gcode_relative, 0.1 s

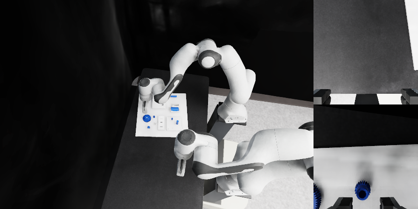R 618 -181 48, 1 -2 -100, 12 -99 2, 30. L 324 256 301, -4 0 -100, 0 -100 0, 78. Camera 400 562 1298, 10 -52 -85, -98 -18 0

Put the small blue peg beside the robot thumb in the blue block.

T1 G91 G1 X0.0 Y0.1 Z-0.6 A0.0 B0.0 C0.0 S29.8
